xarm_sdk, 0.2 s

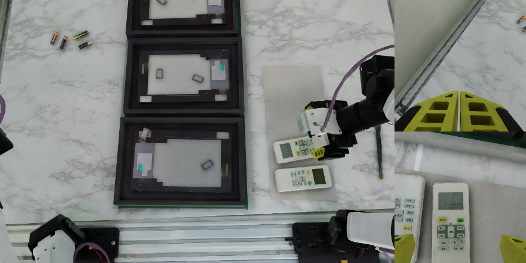R 223 -247 94, -4 53 -85, 99 14 4, 72. L 223 444 204, 65 40 -65, 52 -85 0, 0. Camera -1 -2 856, 30 2 -95, -2 -100 -3
right.set_servo_cartesian([222.7, -246.8, 94.0, 177.3, -31.8, 99.4])
right.set_gripper_position(661)
left.set_servo_cartesian([223.4, 444.4, 204.2, -179.9, -49.4, 31.3])
left.set_gripper_position(0)

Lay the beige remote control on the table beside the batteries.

right.set_servo_cartesian([213.6, -244.7, 96.5, 180.1, -32.7, 98.3])
right.set_gripper_position(655)
left.set_servo_cartesian([223.5, 444.5, 204.5, -179.9, -49.4, 31.3])
